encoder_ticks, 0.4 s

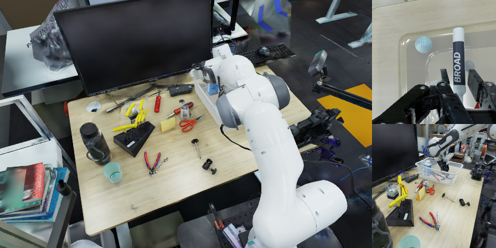R joints 6 57 -23 -71 4 101 -14, 610 -165 43, -46 -19 -86, -3 98 -20, 30. Camera -101 342 1004, 58 -19 -79, -31 -95 0
2117,2698,1790,1238,2097,3193,1892,30

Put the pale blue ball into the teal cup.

2130,2589,1786,1124,2087,3270,1859,30
